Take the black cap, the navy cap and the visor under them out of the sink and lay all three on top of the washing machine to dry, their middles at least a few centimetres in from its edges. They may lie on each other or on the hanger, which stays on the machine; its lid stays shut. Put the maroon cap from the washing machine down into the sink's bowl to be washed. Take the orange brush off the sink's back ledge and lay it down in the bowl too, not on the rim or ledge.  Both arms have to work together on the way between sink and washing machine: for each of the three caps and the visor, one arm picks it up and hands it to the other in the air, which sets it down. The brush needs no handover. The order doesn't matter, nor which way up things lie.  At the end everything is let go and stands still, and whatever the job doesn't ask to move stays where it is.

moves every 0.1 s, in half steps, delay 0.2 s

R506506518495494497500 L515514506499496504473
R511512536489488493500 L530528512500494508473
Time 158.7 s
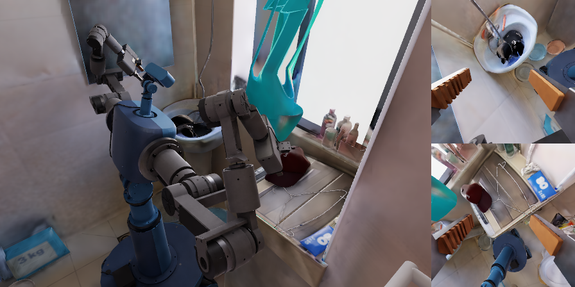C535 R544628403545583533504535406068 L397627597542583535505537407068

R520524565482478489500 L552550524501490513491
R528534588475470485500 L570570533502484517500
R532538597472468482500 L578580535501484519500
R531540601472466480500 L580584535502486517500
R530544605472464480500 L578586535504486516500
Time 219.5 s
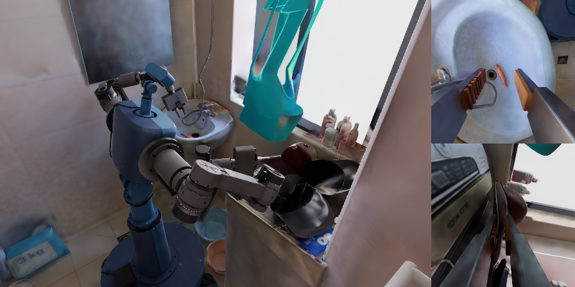C535 R555677477597506521502402518008 L446696609531595500418527449033

R493466504
R497482503
R499494502
hold
hold
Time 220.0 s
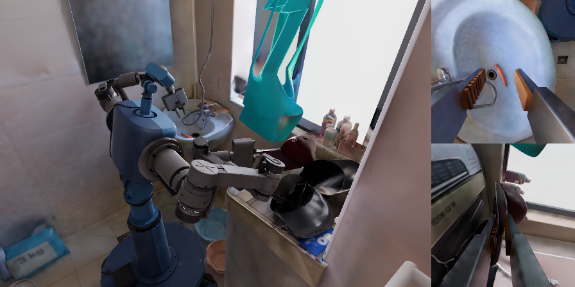C535 R554672478597506522502402518008 L446696609531595500418527449033

R494490507506498508494
R486480513512496518494
R476464521519494530494
R482470514515496523494
R477460517516496525494
R464454519528498543494 L510494484496500501522
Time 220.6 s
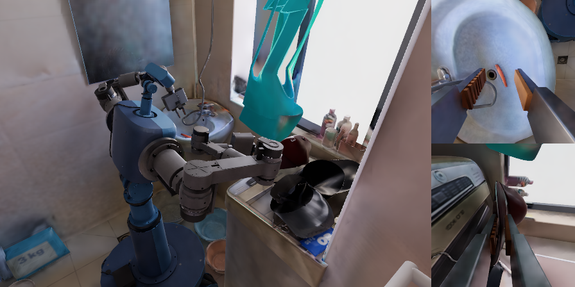C535 R550666481595519526517402507008 L446696609531595500418527449033

R457442515530500549494 L521488466490500499522
R456446509528504551494 L541478438485502496505
R457452507527506553494 L557470418479502494500
R457462507525506556494 L563466409476502496500
R458468503522508558494 L564464405476502496500
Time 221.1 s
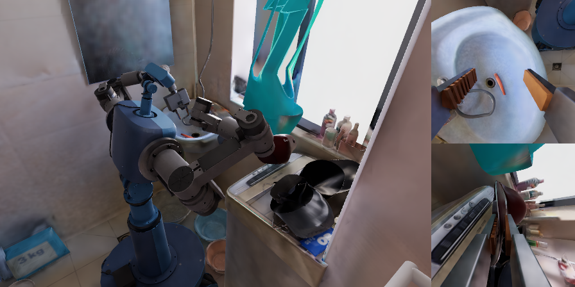C535 R538655484575556535564425481008 L455692595533594487419521446055

R460480504520508557494 L563464403476502496500
R462490504516506558494 L563464403476502496500
R462496504513506561494 L563462401476502496500
R462500504513506561494 L563462401476502496500
R462504504511504561494 L563462403476502496500
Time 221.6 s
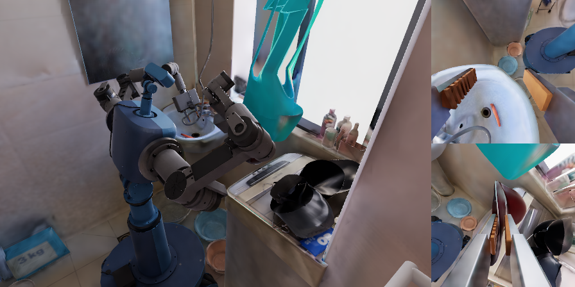C535 R528652485543581541589468469007 L471683572536588468419512443055

R464506505511504561494 L561464402476500498500
R464508505508504562494 L561464400478500498500
R464508505508504562494 L561462400478502496500
R463508507507504560494 L558464406478500496500
R465508505508502558494 L557466410478498496500
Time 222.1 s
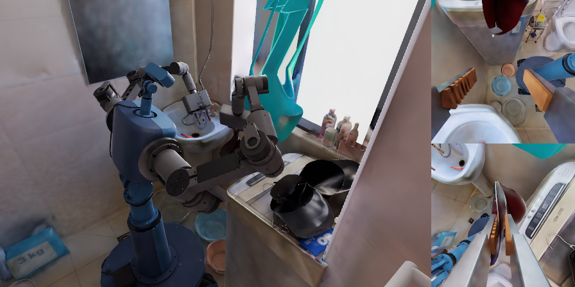C535 R516653487490587548589529465007 L489672543539576448419501441055

R476506504505502545494 L543474431484500498500
R485504502502502532494 L527482451488500499500
R491502502502500515494 L512492476494500500500
L504498493
hold
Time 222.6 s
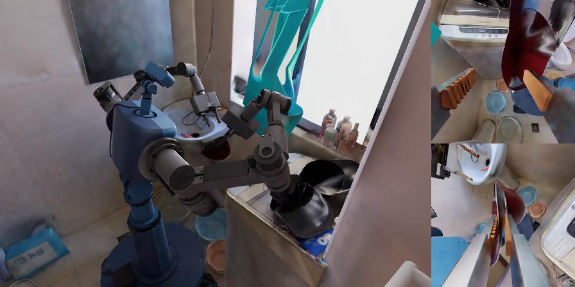C535 R511655488466579551576555466007 L497666530540569440420496441055

hold
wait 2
L507514489
L514526477502502499500
L525542461
L531554452502502499500
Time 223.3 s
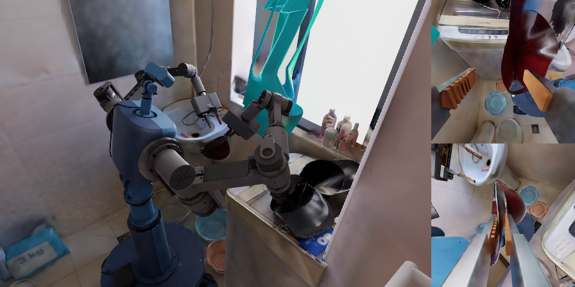C535 R511655488466579551576555466007 L499669528540570441419497441055

L528550456
L525542461
L521536468
L518532472
L510518484501502498460
